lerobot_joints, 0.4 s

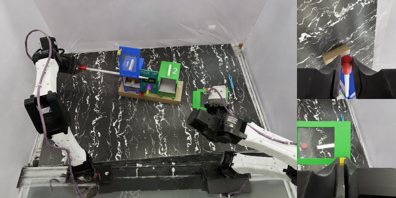R joints 61 53 53 -70 73 43, 200 -263 258, 89 -37 -27, -24 -88 42, 9. L joints 15 108 99 -50 10 -67, 465 365 200, 56 -4 -83, 81 -19 55, 18. Camera -184 18 967, 51 1 -86, -2 -100 -3
{"right_j1.pos": 61.2, "right_j2.pos": 52.8, "right_j3.pos": 53.2, "right_j4.pos": -69.7, "right_j5.pos": 73.3, "right_j6.pos": 42.8, "right_grip.pos": 10, "left_j1.pos": 14.8, "left_j2.pos": 107.8, "left_j3.pos": 99.5, "left_j4.pos": -49.5, "left_j5.pos": 10.4, "left_j6.pos": -66.7, "left_grip.pos": 20}

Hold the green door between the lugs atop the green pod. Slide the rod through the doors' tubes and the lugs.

{"right_j1.pos": 68.9, "right_j2.pos": 50.2, "right_j3.pos": 53.4, "right_j4.pos": -44.8, "right_j5.pos": 78.1, "right_j6.pos": 0.2, "right_grip.pos": 0, "left_j1.pos": 13.0, "left_j2.pos": 106.5, "left_j3.pos": 97.2, "left_j4.pos": -50.1, "left_j5.pos": 13.8, "left_j6.pos": -68.1, "left_grip.pos": 5}
